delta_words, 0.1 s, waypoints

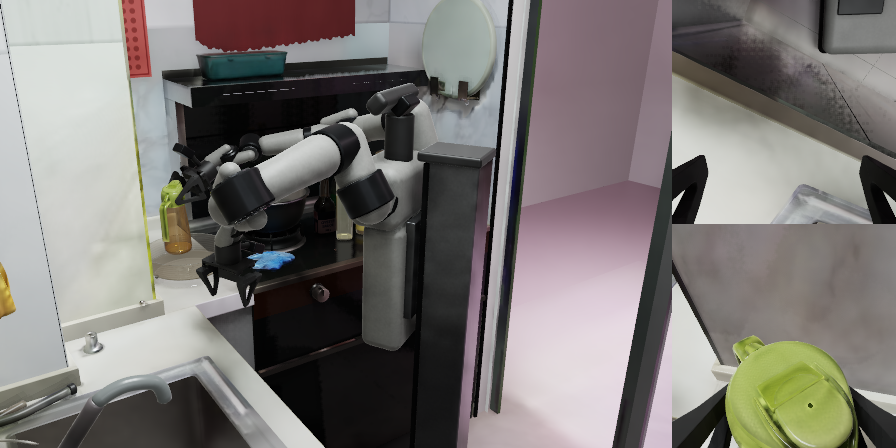R -422 484 1524, -64 43 -64, -71 1 71, 59. L -239 629 1251, -3 100 3, 86 4 -50, 89. Base. Camera 725, 0 34 94, 100 0 0

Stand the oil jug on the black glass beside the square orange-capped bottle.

R left 1 up 7 near 1 tipaway 0 close 41 L right 0 tipaway 0
